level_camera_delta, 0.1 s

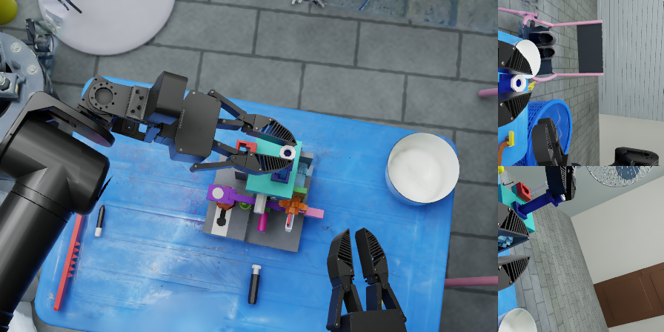R 137 890 88, -11 12 99, 94 34 6, 21. L 44 844 196, 95 26 -19, -20 0 -98, 20. Camera 1089, 0 98 21, 100 0 0

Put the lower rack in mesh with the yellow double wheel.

R500500500500500500500 L500508500499500500480
